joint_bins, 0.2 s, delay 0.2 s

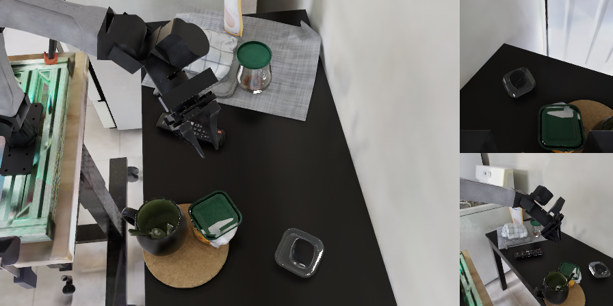R joints -12 102 86 -28 35 36, 440 -171 202, 45 -69 -57, -86 -49 -10, 27. Camera 448 -585 880, 4 51 -86, 100 -8 0

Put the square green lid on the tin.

128 128 128 129 129 128 94
